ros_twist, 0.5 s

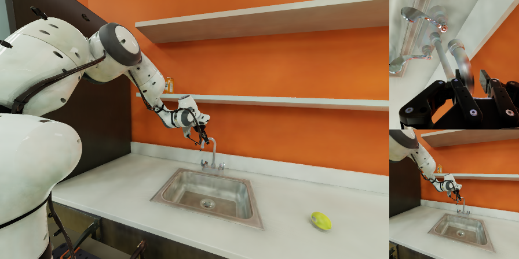R 771 -208 328, 52 -33 -79, 81 48 34, 35. Camera -94 -348 539, 95 25 -15, 27 -96 5

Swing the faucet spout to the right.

twist: {linear: {x: -0.065, y: -0.041, z: 0.008}, angular: {x: -0.40, y: 0.20, z: 0.93}}
gripper: {position: 0.036}
